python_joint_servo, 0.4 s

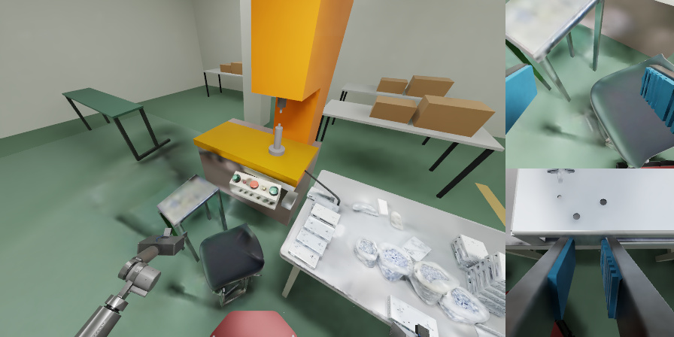R joints 58 -91 93 93 -28 -35 -130, 127 -529 57, 45 -30 -84, -55 -83 0, 19. L joints -76 -88 106 -100 19 42 -22, 455 369 119, 73 -1 -68, -3 -100 -1, 74. Torso joints 333. Base. Head 0 39. Camera 56 2 857, 77 0 -63, 0 -100 0
right.servo_j([1.006, -1.593, 1.619, 1.629, -0.488, -0.613, -2.268])
right.gripper.move(0.019)
left.servo_j([-1.333, -1.541, 1.848, -1.752, 0.327, 0.732, -0.383])
left.gripper.move(0.074)
torso.move(0.333)
base.move(0.000, 0.000, 0.000)
head.move(0.000, 0.685)

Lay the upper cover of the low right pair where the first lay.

right.servo_j([1.039, -1.611, 1.628, 1.576, -0.512, -0.589, -2.261])
right.gripper.move(0.000)
